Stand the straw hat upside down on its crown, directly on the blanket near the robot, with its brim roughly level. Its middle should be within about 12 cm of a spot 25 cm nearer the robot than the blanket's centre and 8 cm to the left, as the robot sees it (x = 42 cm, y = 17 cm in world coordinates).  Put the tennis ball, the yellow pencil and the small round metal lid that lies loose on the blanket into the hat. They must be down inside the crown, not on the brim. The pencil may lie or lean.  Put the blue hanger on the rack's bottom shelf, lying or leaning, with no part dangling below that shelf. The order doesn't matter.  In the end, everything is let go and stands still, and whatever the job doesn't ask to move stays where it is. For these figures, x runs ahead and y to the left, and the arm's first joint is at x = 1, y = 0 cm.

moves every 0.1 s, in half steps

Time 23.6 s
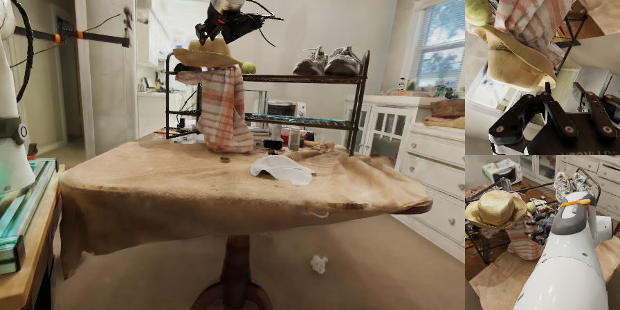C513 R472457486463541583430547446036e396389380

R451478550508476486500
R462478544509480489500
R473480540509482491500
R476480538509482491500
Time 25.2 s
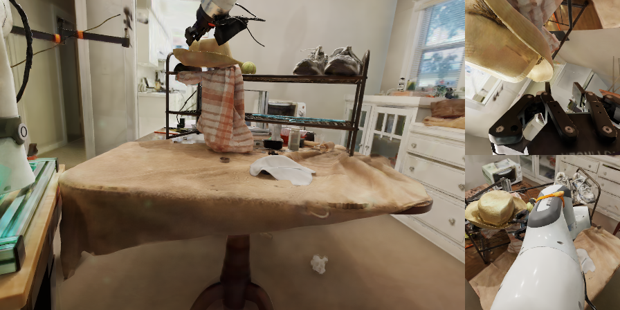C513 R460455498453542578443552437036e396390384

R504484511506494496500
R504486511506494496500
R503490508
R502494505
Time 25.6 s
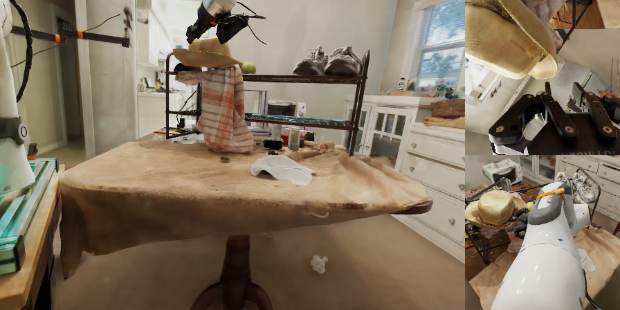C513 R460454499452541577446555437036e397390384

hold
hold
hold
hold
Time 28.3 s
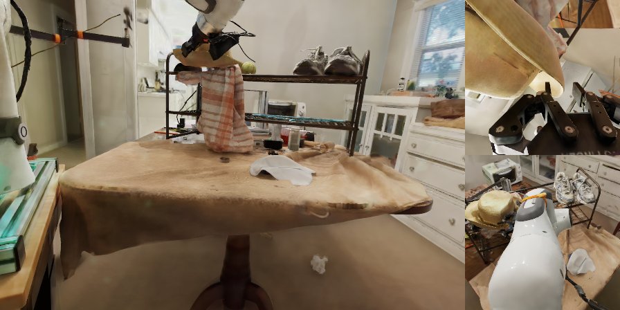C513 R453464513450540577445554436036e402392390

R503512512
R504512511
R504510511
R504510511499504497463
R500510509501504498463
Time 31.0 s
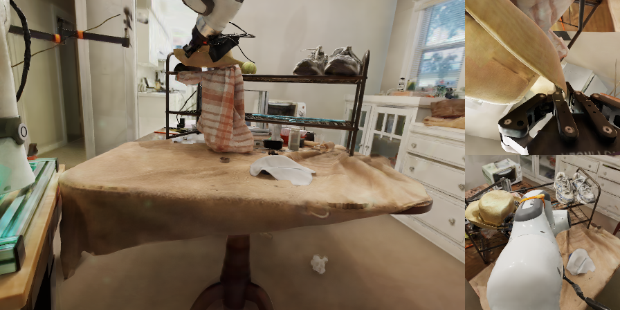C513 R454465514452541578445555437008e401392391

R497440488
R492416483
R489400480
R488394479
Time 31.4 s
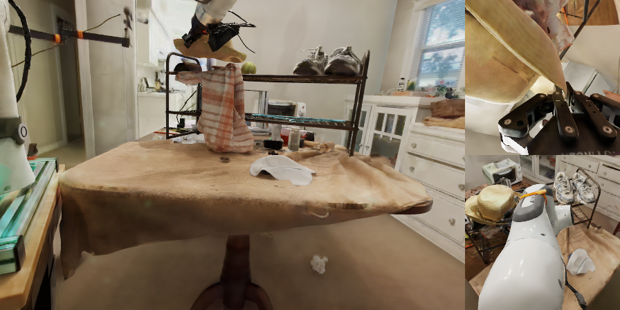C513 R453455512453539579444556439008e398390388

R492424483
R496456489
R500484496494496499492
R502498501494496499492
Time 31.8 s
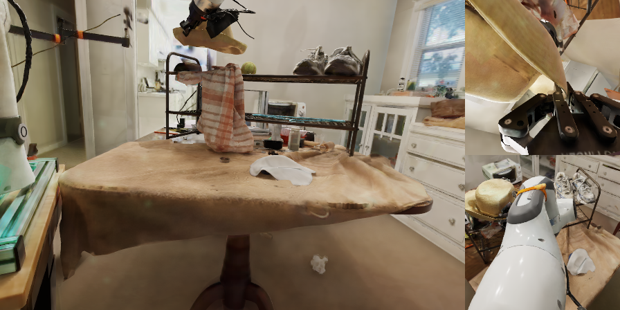C513 R452447510453539579444556439008e394389385

R504502502496496500492
R504500502
R505500504
R506498507
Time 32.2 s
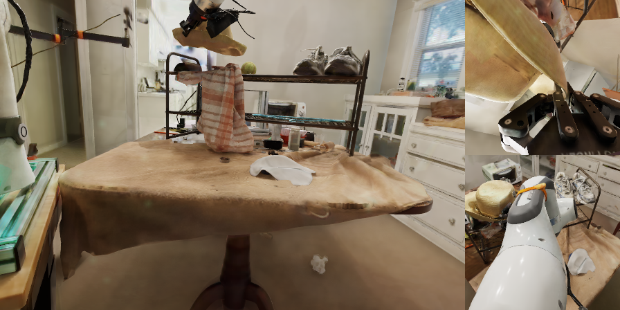C513 R452447509452540578444555438007e394389385

R505498509
R503498508
R501500507
hold
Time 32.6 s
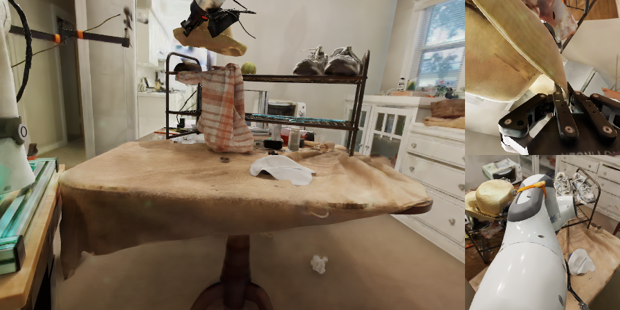C513 R452447510452540578445555437007e395389385

hold
hold
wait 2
R495490478499502508493
R493482457500506515493
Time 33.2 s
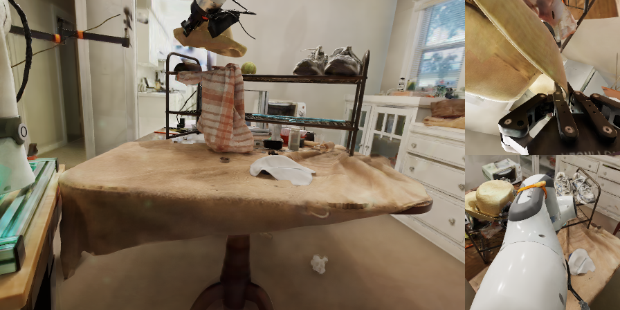C513 R452447510451540577444553437007e395389385

R489470431500508524493
R485462412501512531493
R480456403502514534493
R475452401503516537493
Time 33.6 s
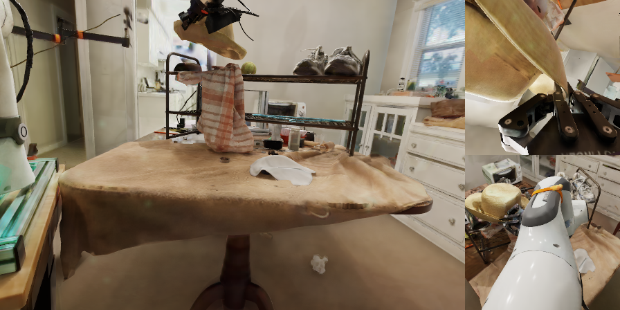C513 R452443499448534578435543438007e392389382

R472450402505516537493
R469452405505516537493
R470454405505516537493
R470456405504516539493
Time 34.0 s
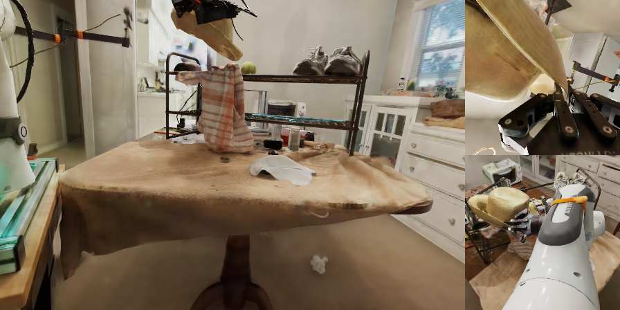C513 R450437485446525580425530441007e386387376

R472458411505516537493
R475460410506516540493
R476462408506516545493
R479470425507514538493
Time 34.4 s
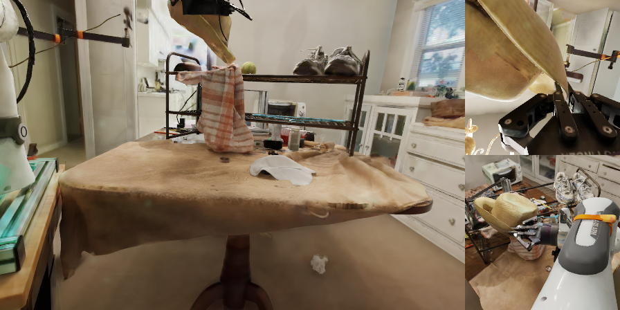C513 R449432471446516583418514444007e380387371

R483476426506516540493
R484482425505516546493
R485490423505516553493
R490498421504514554493
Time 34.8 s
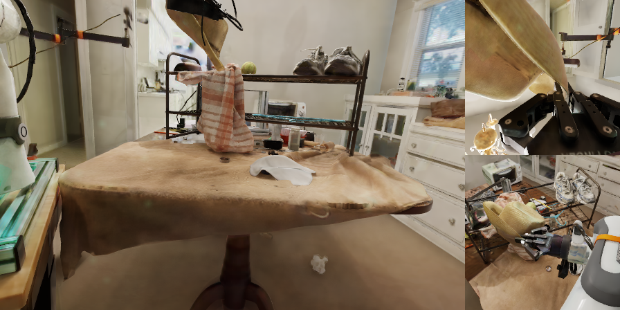C513 R448431460448506585414494449007e377387368

R495510429505514557493
R498518437505512557493
R503530451505512557493
R508540458504510559493
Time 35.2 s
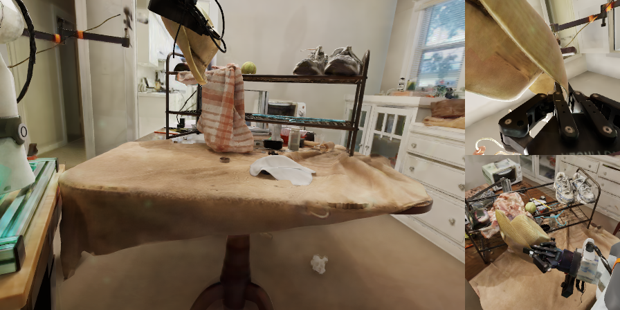C513 R448436450452494588417469453007e378387367

R515548463504510559493
R518552464504508559493
R520552465504508559493
R522552466504508559493
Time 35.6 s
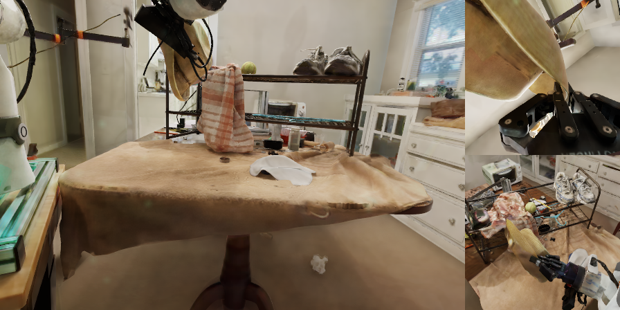C513 R449444444457484589429446455007e385388368

R523552464504508559493
R523554464501510560493
R523554464501510560493
R523554464501510560493
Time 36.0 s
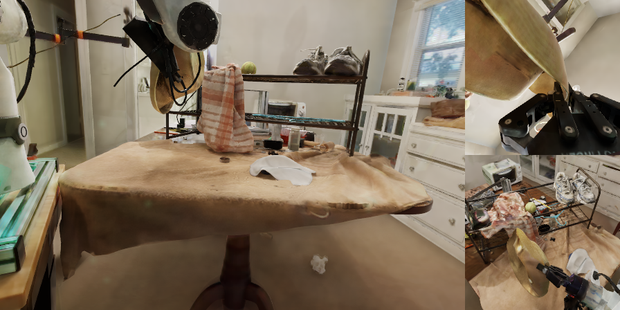C513 R452454439464475590446427458007e394389369

R521554463502510558493
R523554464502510558493
R522558466502510558493
R524560467501510560493
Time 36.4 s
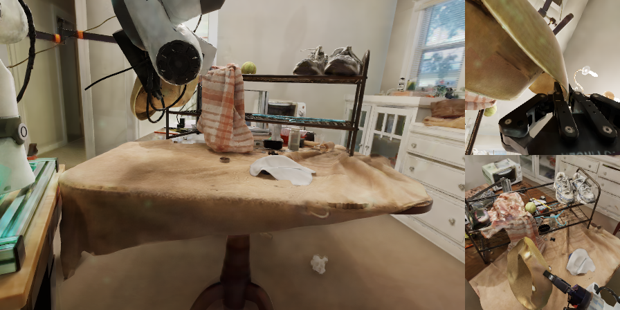C513 R455463433474469591468413461007e403391370

R524564471501510560493
R525568474501510560493
R524572476500510559493
R525576478500508559493
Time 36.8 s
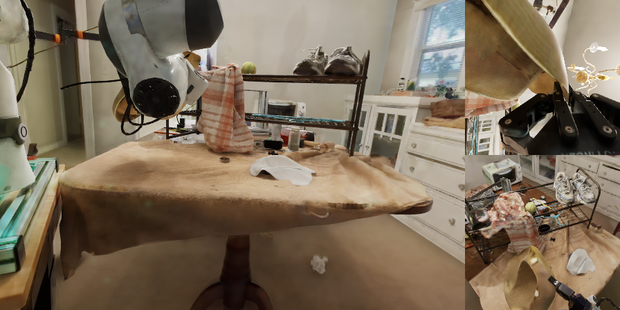C513 R458474429485465593493407464007e414395371

R525578478500508559493
R526582481499508561493
R527586484497510560493
R528590486497508560493e574548520
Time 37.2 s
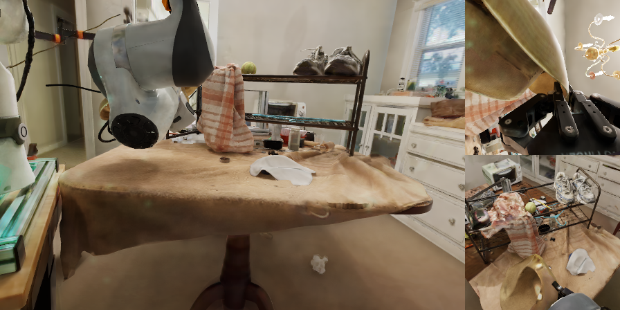C513 R461486427497465594520408466007e424400371

R527594488495508559493e571552523
R528598491493506558493
R527602495494506557493
R528604497494504557493
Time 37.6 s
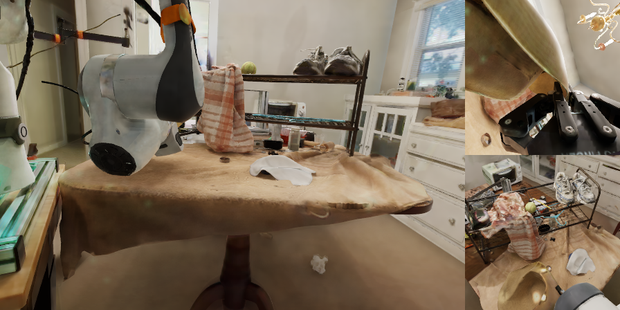C513 R464499425509468594544417467007e434408373

R527608499491504558493
R525610498491502558493
R522608501490502550493
R516598503491502540493
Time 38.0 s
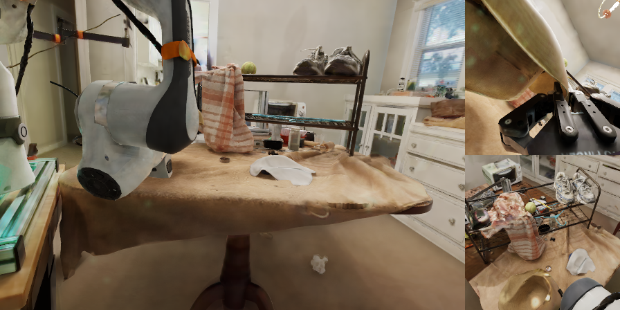C513 R468513423517473595564430468007e442416374

R513586506492500532493
R510568507494500524493
R508558506493500516493
R506550505493502510493
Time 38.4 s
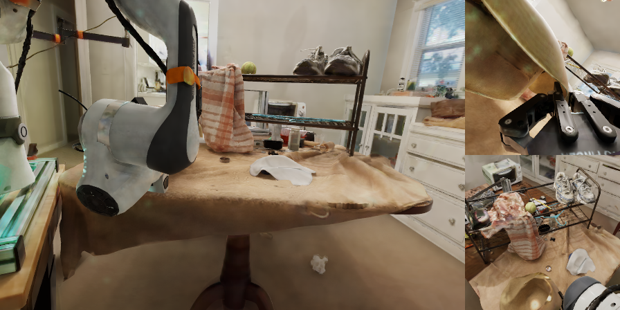C513 R469522423519476595571437470007e447422375

R505546504494502508493
R502540505495502506493
R503538503496502505493
R503534503494504504493
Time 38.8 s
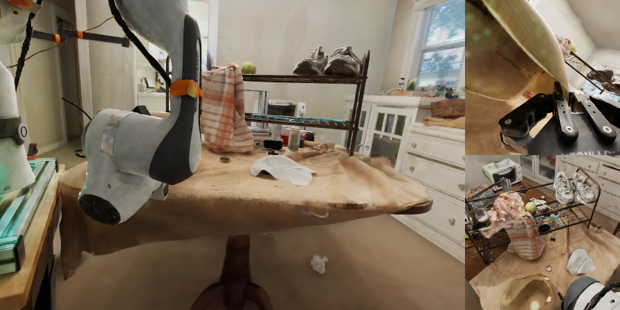C513 R469526424519477595573438471007e449426376

R504532502495504502493
R502530501495504502493
R502524501496504500493
R502518501496506500493
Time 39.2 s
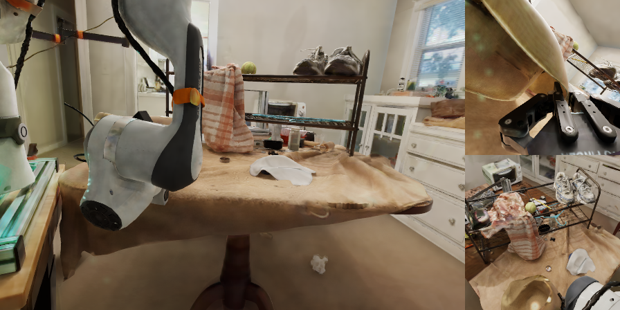C513 R469529424518477596573439471007e451428376

R502512501496506500493
R500510500496506500493
R501508498496506500493
R501508498496506500493
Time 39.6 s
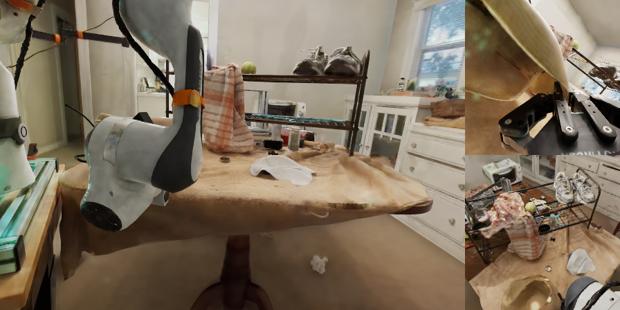C513 R469529424519477595573439471007e451429377

R498508499496504500493
R496506500
R496504500
R496502500
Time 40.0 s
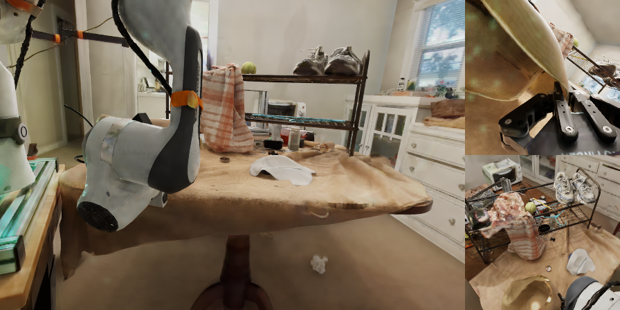C513 R469530424521478595573438470007e451429377

hold
hold
hold
hold
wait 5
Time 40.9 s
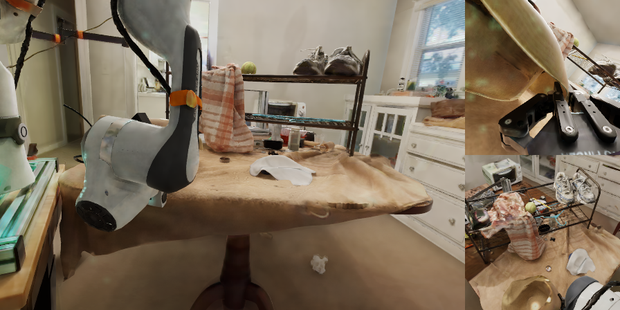C513 R469530424521479596573438470007e451429376

hold
hold
hold
hold
hold
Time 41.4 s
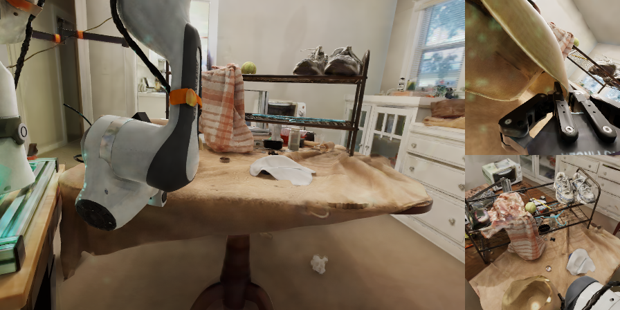C513 R469530424521479596573438471007e451428376

R499500502502500501514
R499500502502500501510
R500500500502500501509
hold
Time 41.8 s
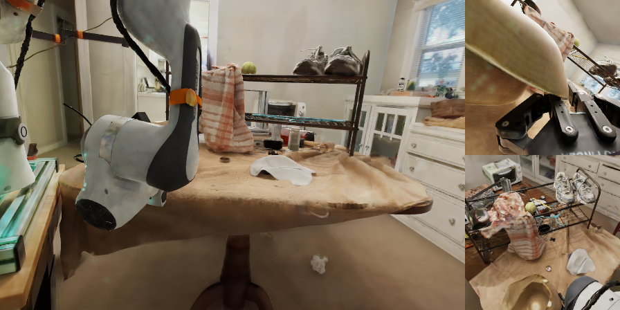C513 R469530424521479596573438471016e451428377

hold
hold
hold
hold
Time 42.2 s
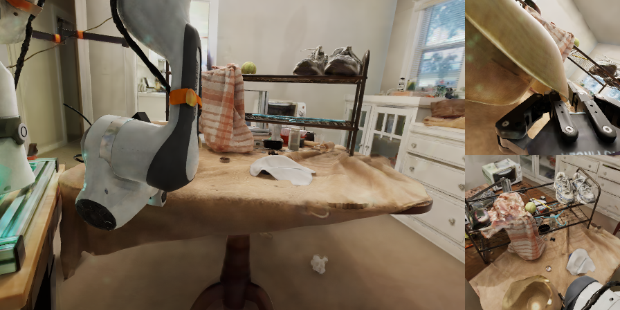C513 R469530424521479596573438471016e451428377

hold
hold
R503508497496498505500
R506514496490496508500
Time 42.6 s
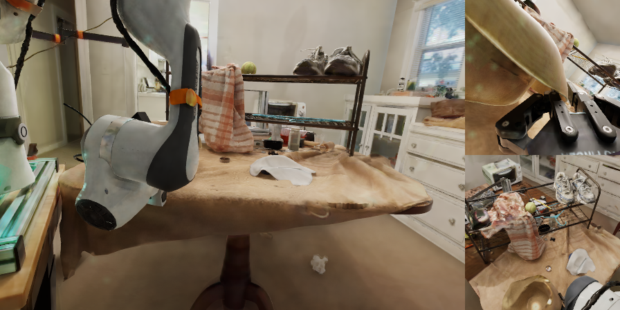C513 R469530424521479596573439471016e450428377

R510528492478490514506
R514540489469486519506
R518542489463482523508
R520540489461480524500
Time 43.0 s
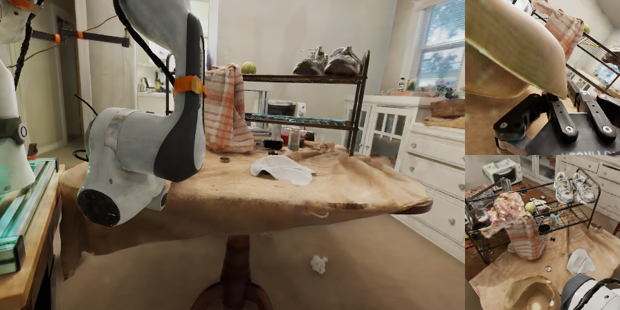C513 R471536422518493598580443482024e449425379

R518540489461478524506
R517540488460478526500
R513542486460478526506
R514544484460478526500
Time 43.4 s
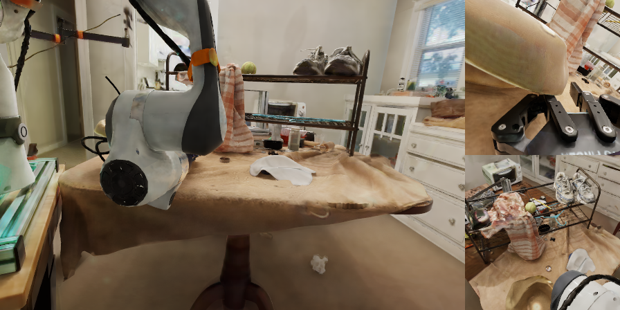C513 R473542420509513599588452498031e445420384

R508530486470482517500
R508530486471484515500
R507530485473484516500
R506530483473484516500
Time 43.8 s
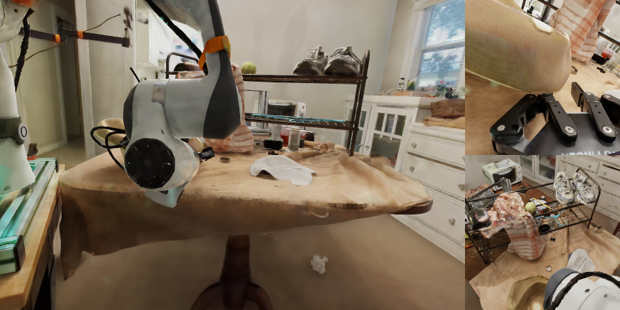C513 R475546419501525597591461510032e443418387

R506522487479488512500
R505520489480488511507
R505520489480490511507
R504520486480488511506
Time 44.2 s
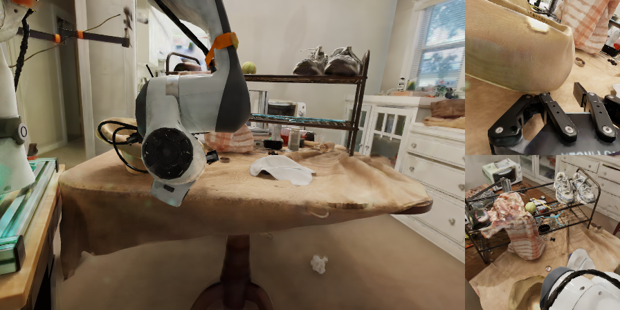C513 R476549418495532595593467516039e442418389

R506520487480488511500
R507520485480488511500
R506516487484490506500
R504510491488492503500
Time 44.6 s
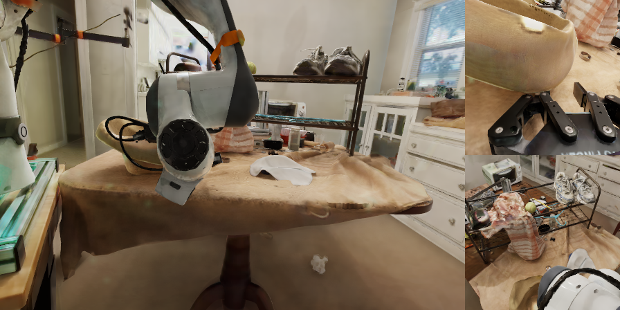C513 R476551418491537592594472521039e442418390

R502508490490494502500
R500508491493496501500
R500506489493496501500
R500506491493496501500
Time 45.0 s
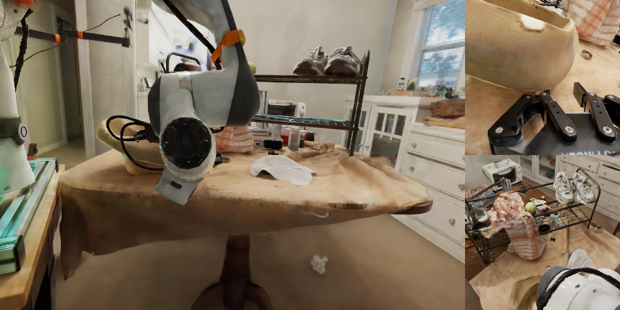C513 R476552417490539592594473522039e441418391

R501504492495496502500
R502502496
hold
hold
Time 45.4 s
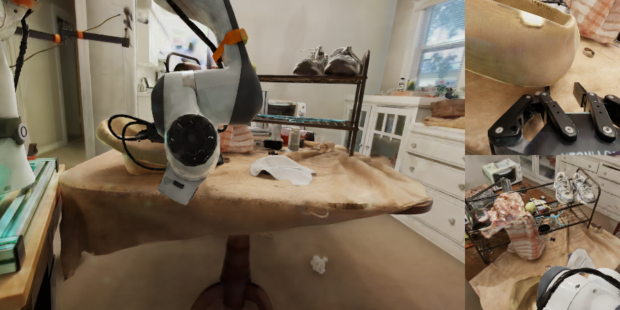C513 R477552416488541591594474524039e441418391

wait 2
R503498488
R508498477
R520488456495498496500
R534476441492496494500
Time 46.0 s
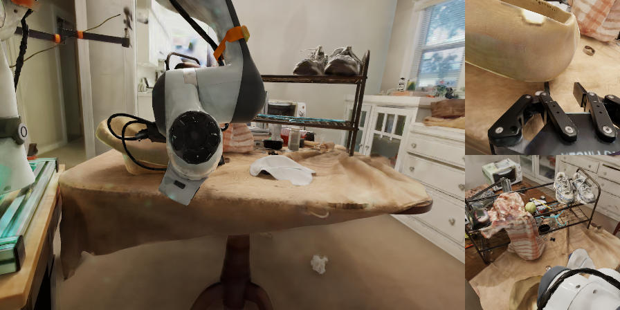C513 R478552413487543590593474526039e441417390

R536446459481490489500
R537418486470486484500
R533402519463482481500
R526392545461480480500
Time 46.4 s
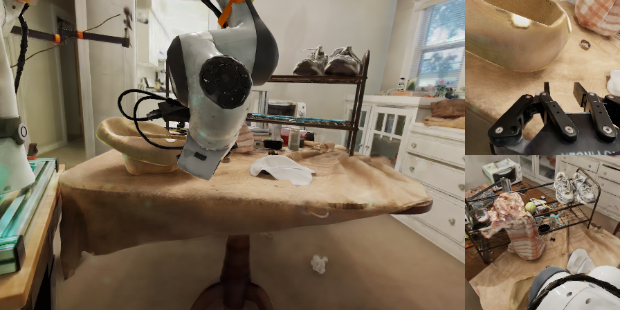C513 R485543408484558580588472538039e432409390

R515404564461480480500
R509420568461482480500
R506446575463482481509
R508464580464482483509
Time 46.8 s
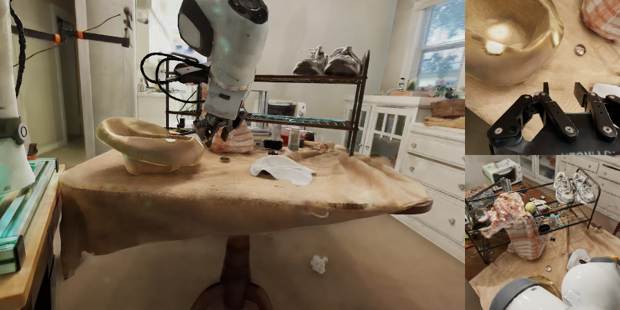C513 R490531419484576563581473553045e416397390

R500482559475488488507
R503494561474488490505
R509502563470486489505
R508504554474486490500
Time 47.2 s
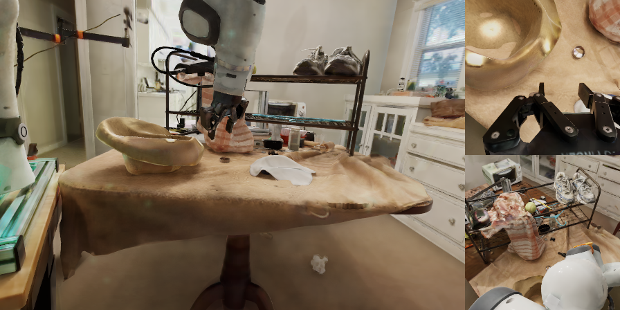C513 R492528429486586550575476562054e410395391

R515502568472484489505
R519502574470484489505
R518504561474486490505
R522508567472486489506
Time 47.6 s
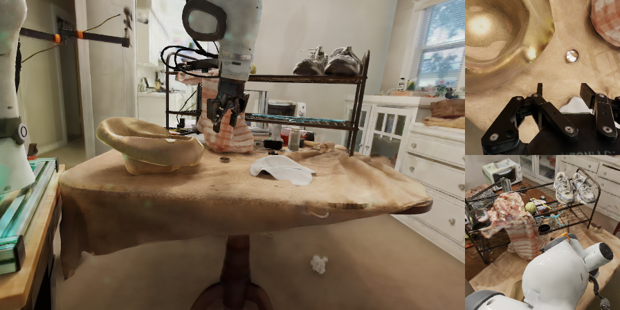C513 R495525440489592537569480570059e407395396

R525514571466484489506
R523520556468486492505
R516532567467486491500
R511542569467486491500
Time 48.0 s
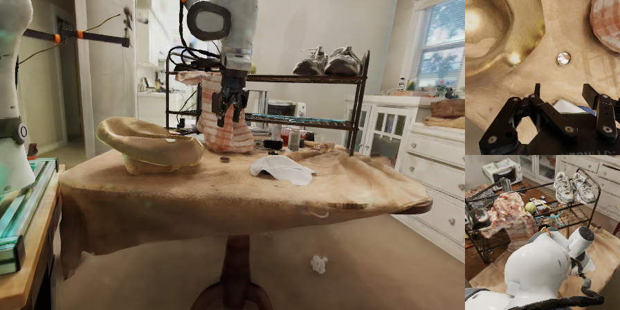C513 R497524450493597523563486577065e406397402

R506546564467486491500
R500550557470486493500
R496552547475488493500e508538565
R496550533478492495500e508534554
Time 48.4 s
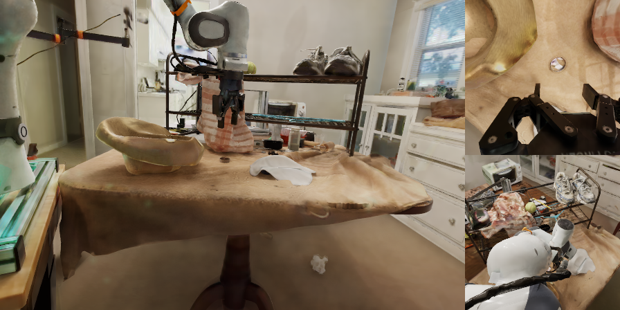C513 R496528460498599511557492582065e405400410

R496546524481494498500
R496540518485494500500
R496536514487494501500
R495534511488494501500
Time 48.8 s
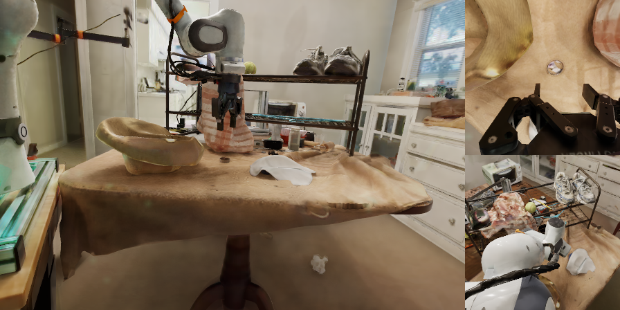C513 R496530464500600506555495583065e405402414

R495534511488496501500
R493534510488496501500
R493534510488496501500
R493532506490496502500
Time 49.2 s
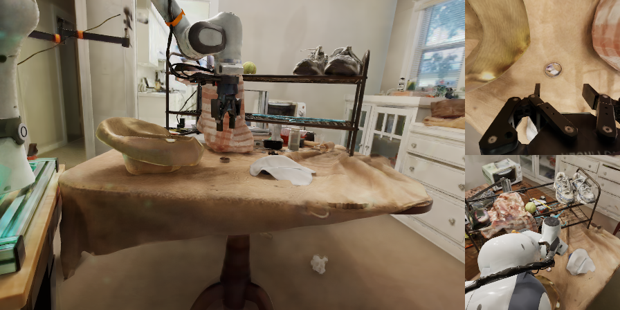C513 R495531467502600503555497584065e404404416

R496530500492496503500
R497528497492498503500
R499526493494498504500
R499526493494498504500
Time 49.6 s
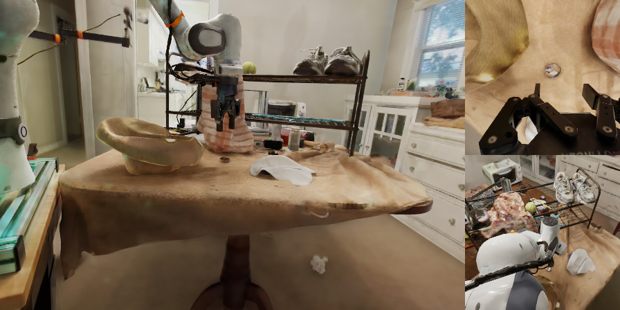C513 R495532467502600502554497584065e404404417

R497526492494498504500
R498524495494498504500
R497516497496498505500
R498508499
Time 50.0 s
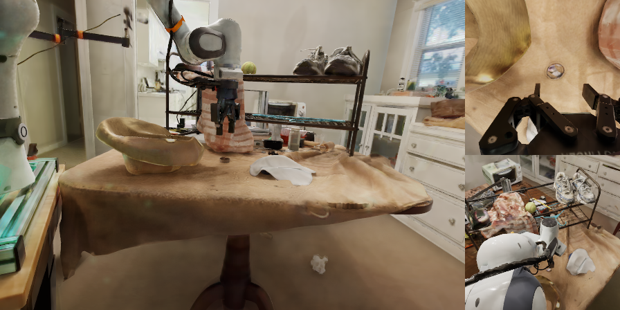C513 R495535466501600499554500584065e405406419

hold
R497496501
R497494501
R498496499
